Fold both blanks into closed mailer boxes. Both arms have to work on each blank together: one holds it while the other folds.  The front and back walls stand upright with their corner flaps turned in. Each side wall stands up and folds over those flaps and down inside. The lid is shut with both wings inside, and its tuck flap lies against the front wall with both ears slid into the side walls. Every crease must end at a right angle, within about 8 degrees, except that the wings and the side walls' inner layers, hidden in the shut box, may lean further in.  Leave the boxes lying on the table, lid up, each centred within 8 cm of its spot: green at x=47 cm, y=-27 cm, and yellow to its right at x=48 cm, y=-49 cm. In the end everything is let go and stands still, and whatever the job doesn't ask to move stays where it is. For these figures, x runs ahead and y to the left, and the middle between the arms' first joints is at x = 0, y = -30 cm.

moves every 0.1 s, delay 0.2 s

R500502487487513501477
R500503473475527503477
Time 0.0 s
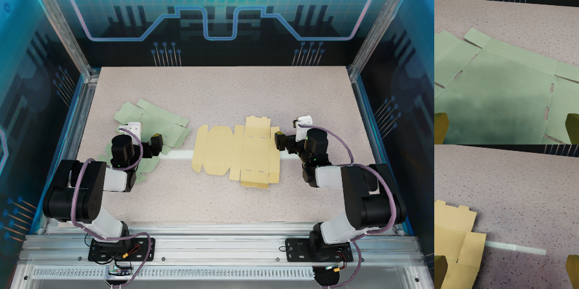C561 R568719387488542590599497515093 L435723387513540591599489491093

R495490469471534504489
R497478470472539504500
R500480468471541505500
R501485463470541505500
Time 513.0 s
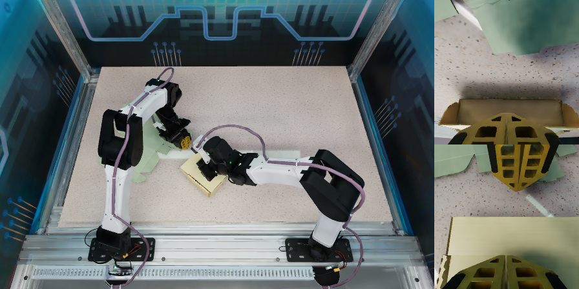C561 R490721356445570547566501575000 L474729373537587467566501575000

R552512462492501491500 L517485489505497501500
R551511463492501491500 L515485489506496501500
R540516472493501493500 L511490492506496500500
R530522482494501494500 L508495495506496500500
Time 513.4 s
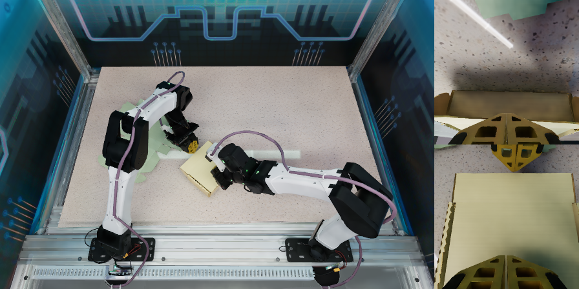C561 R501720348448573545566501575000 L480728369534587465568503573000

R520530489495501495500 L503496499505496499500
R514533492496501495500 L501493502505496499500
R508527494497501497500 L500490504506497499500
R506520496497501497500 L500489504506497499500
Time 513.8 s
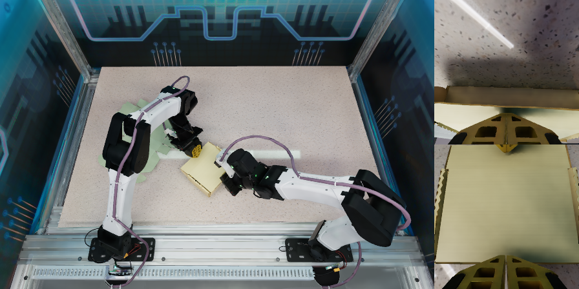C561 R507724345451576542567501575000 L483730366533588465567504574000

R506511496 L500490503505497499500
R508511494498500498500 L500492503505497499500
R509511493497500497500 L500494503505498499500
R509512493497501497500 L500497503504499499500
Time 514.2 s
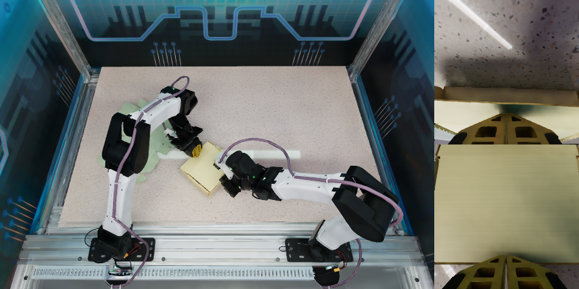C561 R506727345451577542567501575000 L483729366533588467567503575000

R510512493497501497500 L500501502
R510511493497501497500 L500502501
R509510494497500497500 L500503501
R506507496498500498500 L500503501
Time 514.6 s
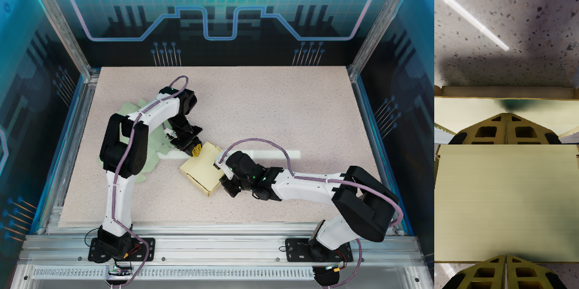C561 R507728344452577542567501575000 L483729366534589469566501575000

R503503498 L500503501
R502501498 L501503501
L501503500
L501504500
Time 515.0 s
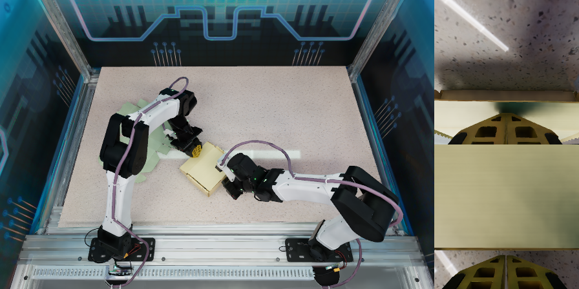C561 R509730344453578541567501575000 L483730366534589470566500575000

L501504499
L501503500
L501503500
L501504499
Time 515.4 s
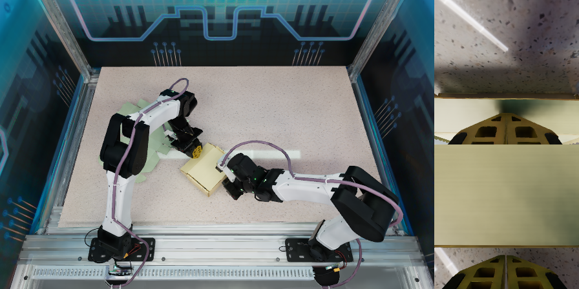C561 R509730343453579540567501575000 L483731366534589470566500575000

L501503499
L501502499
hold
hold
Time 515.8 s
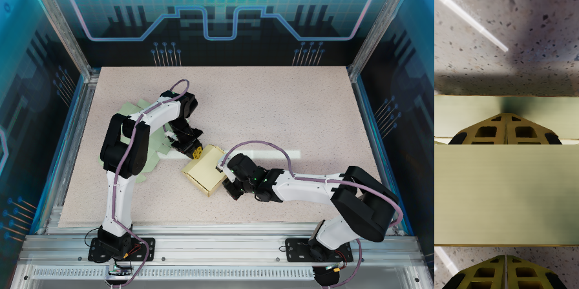C561 R509730343453579540567501575000 L483732366534589470566500575000

R499498501
hold
hold
L500498501
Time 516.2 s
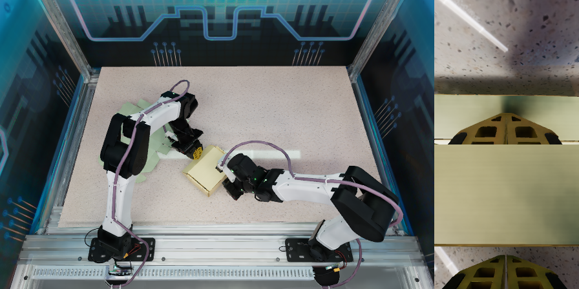C561 R509730343453579540567501575000 L483733366534589470566500575000

L500498501
L500498500
L500498500
hold
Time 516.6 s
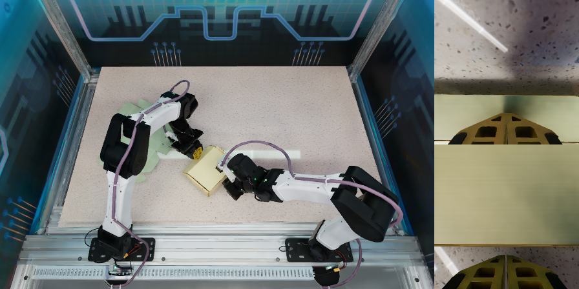C561 R509730343453579540567501575000 L483733366535589471566499575000

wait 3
R498499502 L499504501
R497498503 L499507502
R496498504 L500508501
R494499505 L501509499
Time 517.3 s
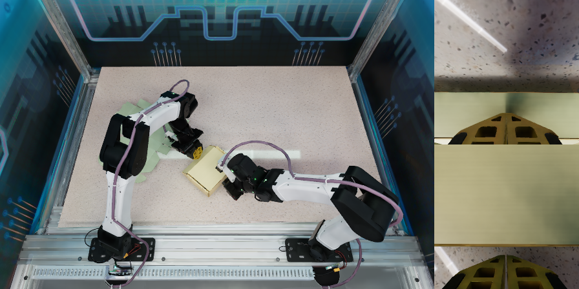C561 R509730343453579540567501575000 L483732366535589471566499575000

R494498505 L502509498
R495498505 L503508497
R495498505 L503507497
R495499504 L503507497
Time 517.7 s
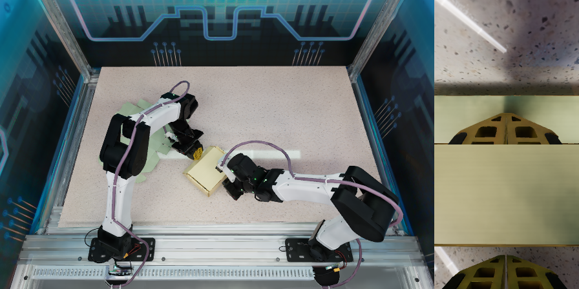C561 R509730343453579540567502575000 L484733366535589471566498575000

R495499504 L503506497
R496500504 L503505498
R497501502 L503504498
L502504498499500500500
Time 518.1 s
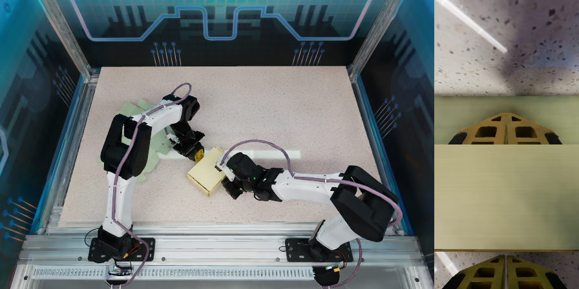C561 R508729344453579540567502575000 L485735365534589471566499575000

L502503499
L501502499
L501502499
L501502499
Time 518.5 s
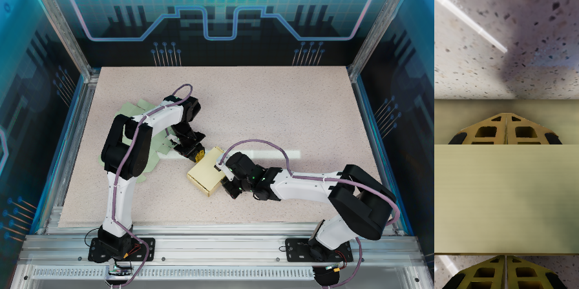C561 R508730344453579540567502575000 L485735364534589471566499575000

L501502499
L500502500
L500502500
L500502500
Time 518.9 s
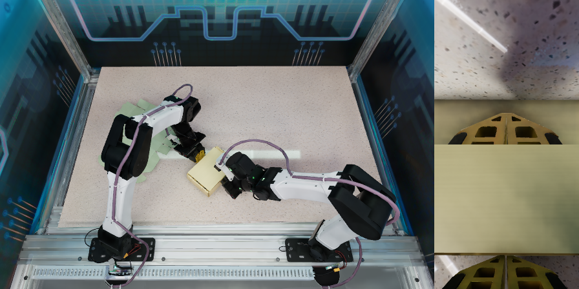C561 R508730344453579540567502575000 L485735364534589471566499575000

L500502500
L500502500
L500502500
hold
L500502500
hold
L500502500
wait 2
L501502499
R500499501 L502502498
R499499501 L503503498
L503503497498500499500
L503503496
L503503496
L503503496
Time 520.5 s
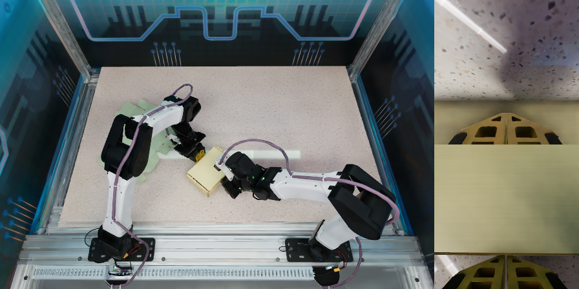C561 R507730344453579540567502575000 L485735365535589471566498575000

L502503496
L502503496
L502503496
L502503496
L502502496
L502501496
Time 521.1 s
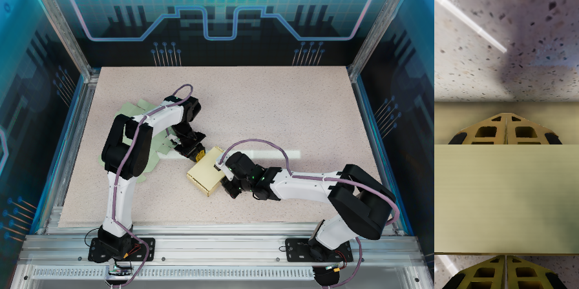C561 R507730344453579540567502575000 L485736365535589471566499575000

L502500496
L502500496
L502500496
L502500497
L502500497
L501499498
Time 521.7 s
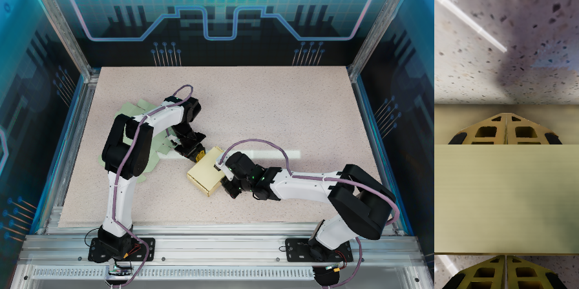C561 R507730344453579540567502575000 L486736364535589470566499575000

L501499498
L501499498
L501499498
L501499498
L501499498
L501499498
L501499498
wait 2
R505500494499498497500 L495496502500501501500
R510500488498495495500 L488494506
R506495478501484486520 L482483508502501504500
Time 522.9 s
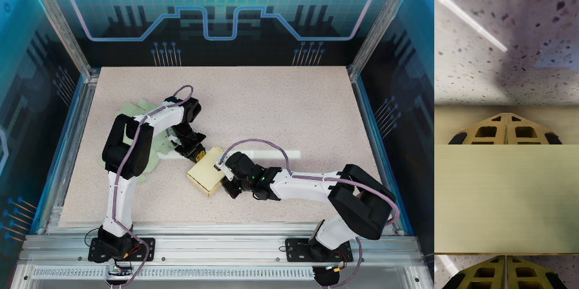C561 R508730344453579540567502575000 L486736364535589470566499575000

R500489470504474478520 L476474513505501507500
R493483463506466473512 L472465521510502508500
R494483462507464471500 L470459527515503509500
R496491471507468469531 L458459529523511505540
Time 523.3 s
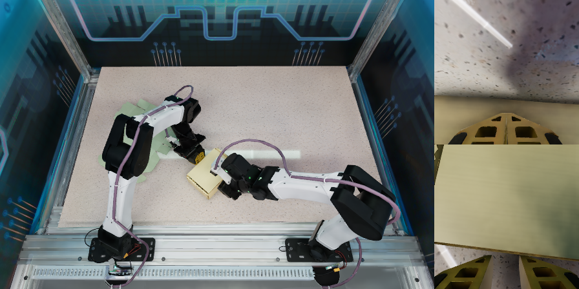C561 R505728339456583534554494584020 L485734362533588466567504574000

R500504476505472466531 L445461532532518501540
R504515478503475462515 L434462533537523498527
R506515479502476461500 L430467532539526498506
R505511480503476462500 L433472534541528498500
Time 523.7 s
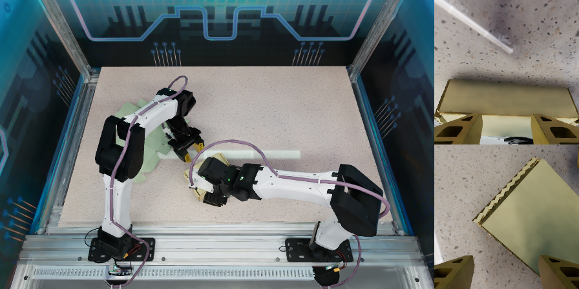C561 R493721331465589528519478596050 L476724364533591474575491566041

R505508481504475463500 L435475535542530499500
R509510489505475462506 L435474535543530499500
R513512498506474461506 L436472536544530499500
R516513506507474460500 L436471534543528499500
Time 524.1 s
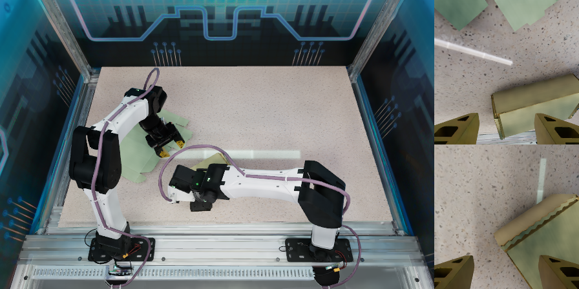C561 R483721327481595526489472595053 L461719368539592490585468541044

R517513508507474460500 L438470532542527499500
R515511507508473460500 L453475527533519501500
R514510507508472459500 L468480522525511504500
R517516512509472460500 L480484519518506505500
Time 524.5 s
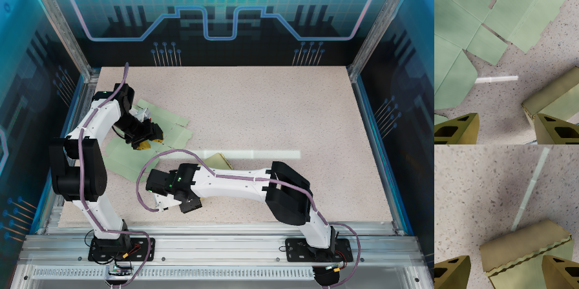C561 R476724331498595532461470587056 L445715373546589506588454513044

R521522517510473461500 L484484517516503506500
R529517513507481467500 L483484517515501506500
R529509507504487474500 L483485517514500506500
R527499502502493481500 L483485517514500506500
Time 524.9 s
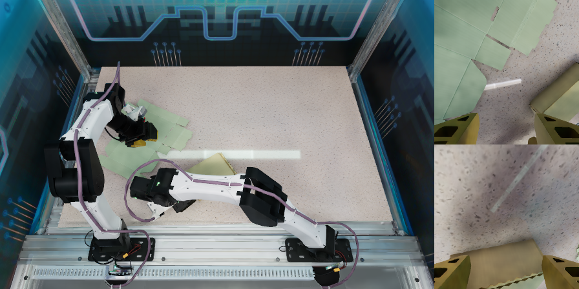C561 R473730335510591541438473574056 L444715373547588507588452506044

R524496500501495485500 L485486515512500506500
R524498499501497486500 L486491512509499506500
R525499499500497486500 L488496509505498505500
R523500498500498487500 L492499506503498503500
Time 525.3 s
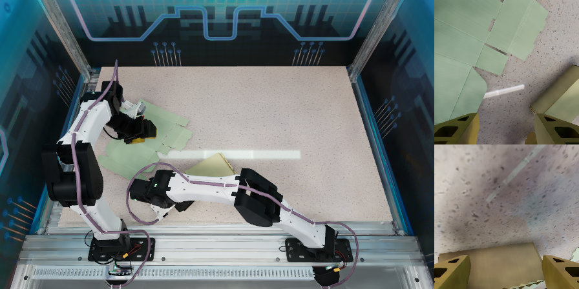C561 R473731336514589544431476569056 L443711375546588513588453501044

R520501497499499489500 L496499503
R517501497499499491500 L498499502
R513502497499500493500
R509503497499500495500
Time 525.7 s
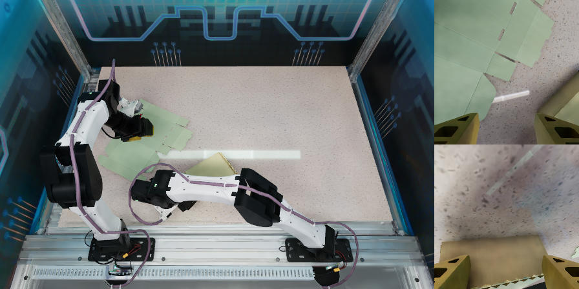C561 R477730336520587546428481567056 L441711377543589517590457500044

R505503498
R502503498
R501503499
R500502499
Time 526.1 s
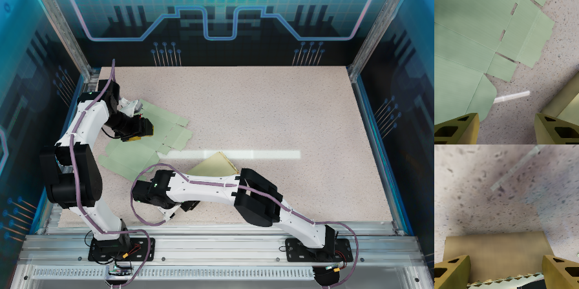C561 R479730336523586545428485567056 L440711377543589517590457500044

hold
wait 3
R502502498500507500500
R504503498500514500500
R502503498500518501500
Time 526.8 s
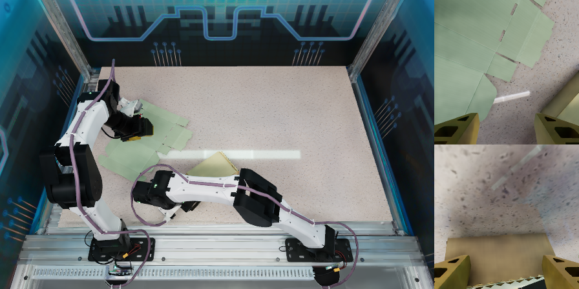C561 R480730336524586545428485568056 L440711377543589517590457500044

R499500499500520503500
R502497502500515504500
R506496505499510504500
R512496511498506503500
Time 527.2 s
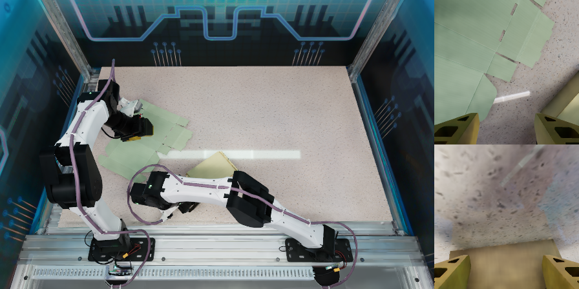C561 R479733336530585543436485575056 L440711377543589517590457500044

R516496519498504503500
R520491531499504506500
R520485539500503509500
R521485544501502510500
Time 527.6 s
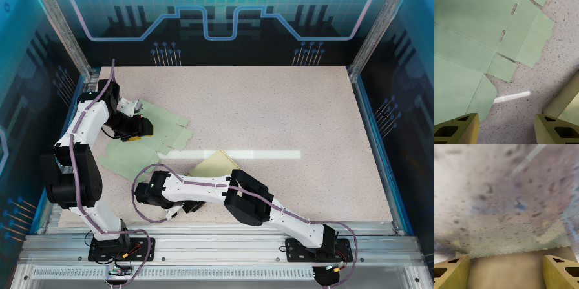C561 R486736338537584540439489578056 L440711377543589517590457500044

R520485545501500510500
R519484545502499510500
R519484546503498510500
R520484547504498509500
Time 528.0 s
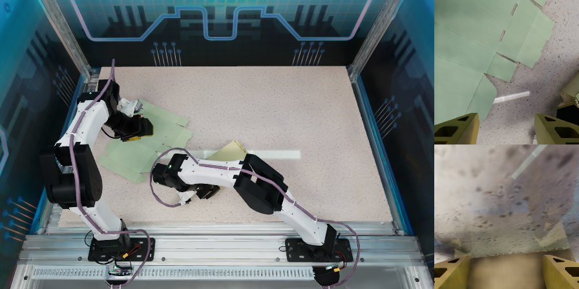C561 R498736350538585537442491581056 L440711377543589517590457500044

R520484548504498508500
R521483549505498508500
R522483548505498508500
R523483548505498508500
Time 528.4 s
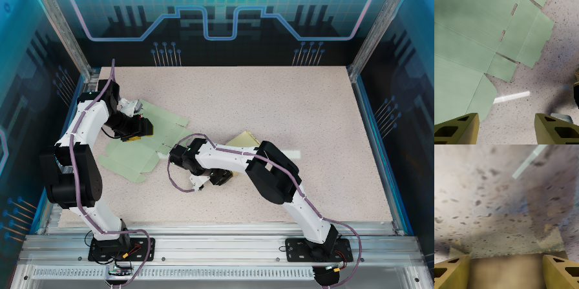C561 R508736362537586535442492581056 L440711377543589517590457500044

R523483549505497507500
R523483549505497507500
R524483548505497507500
R524483548506498507500
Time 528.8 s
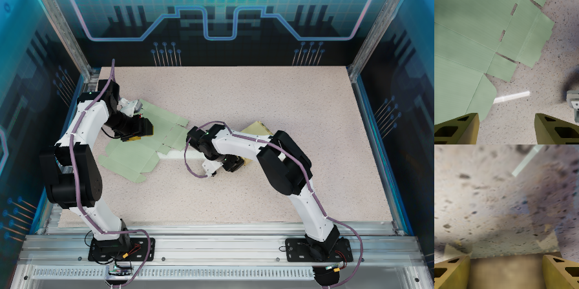C561 R518736372537586535442492581056 L440711377543589517590457500044

R524483548506498507500
R524483548505497507500
R524483548505497507500
R524483548505497507500
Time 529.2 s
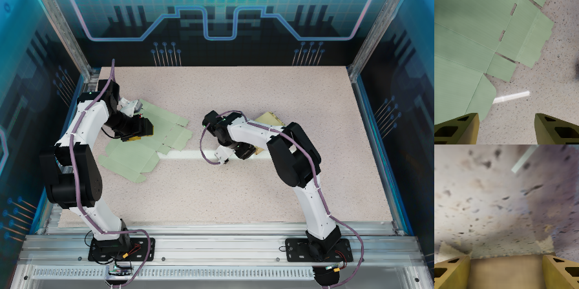C561 R530736386538586535442492581056 L440711377543589517590456500044

R522483550506497508500
R517483548507498508500
R512484546507498508500
R505488537506498507500
